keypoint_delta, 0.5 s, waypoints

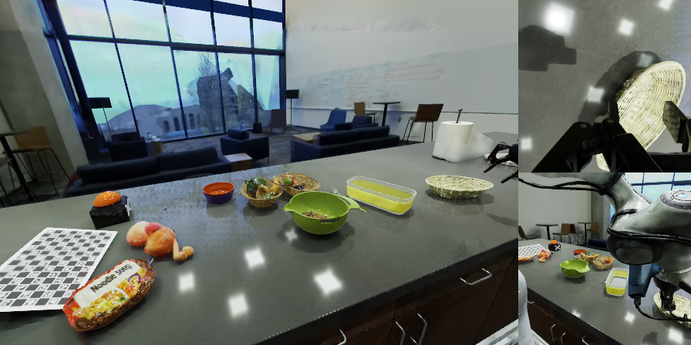R 781 290 649, -19 86 47, -56 -49 67, 48. Camera 430, -2 34 94, 100 6 0

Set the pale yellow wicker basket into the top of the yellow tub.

R526550520495496513553478538
